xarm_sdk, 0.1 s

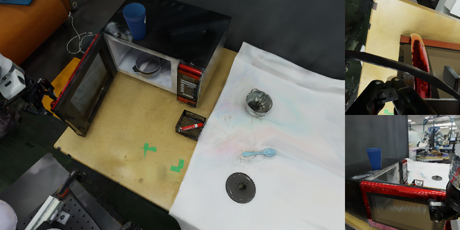R 320 379 209, 15 -26 -95, 86 51 0, 60. Camera 297 -242 955, 35 29 -89, 64 -77 0
arm.set_servo_cartesian([320.1, 378.5, 208.7, -179.9, 17.5, 120.9])
arm.set_gripper_position(572)

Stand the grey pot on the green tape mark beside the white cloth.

arm.set_servo_cartesian([317.5, 384.5, 231.5, -179.8, 10.7, 121.1])
arm.set_gripper_position(576)
